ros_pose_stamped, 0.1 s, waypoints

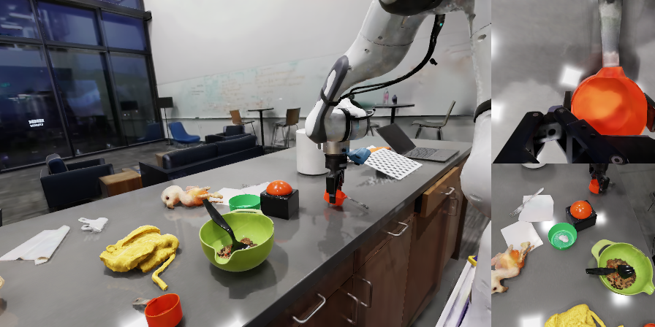R 451 -277 27, -2 3 -100, -25 97 3, 71. Camera 27 487 397, 74 -62 -25, -66 -75 -8
pose: {position: {x: 0.4506, y: -0.2770, z: 0.0274}, orientation: {x: 0.126, y: -0.992, z: -0.014, w: 0.008}}
gripper: {position: 0.0707}

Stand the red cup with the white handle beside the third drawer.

pose: {position: {x: 0.4509, y: -0.2829, z: 0.0241}, orientation: {x: 0.126, y: -0.992, z: 0.000, w: -0.002}}
gripper: {position: 0.0309}
